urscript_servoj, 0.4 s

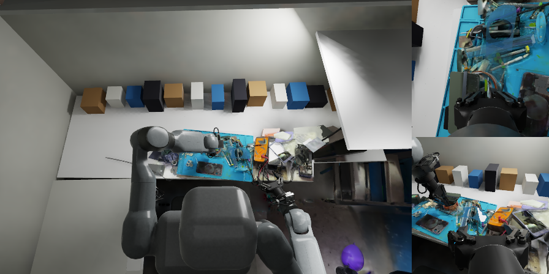R joints 42 -61 -106 139 42 -19 -18, 295 -324 206, 79 24 -57, 28 -96 -2, 89. L joints -39 -91 110 -84 -89 34 0, 485 -66 71, 24 -16 -96, -97 -8 -23, 14. Camera 26 -20 1382, 39 0 -92, -2 -100 -1
servoj([0.7414, -1.0715, -1.8488, 2.4223, 0.7318, -0.3281, -0.3095]) # right
rq_move(0) # right
servoj([-0.6853, -1.5798, 1.9151, -1.4670, -1.5610, 0.5857, 0.0020]) # left
rq_move(215) # left

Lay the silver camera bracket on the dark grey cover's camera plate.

servoj([-0.7769, -1.5629, 1.9198, -1.5127, -1.4916, 0.5848, 0.1354]) # left
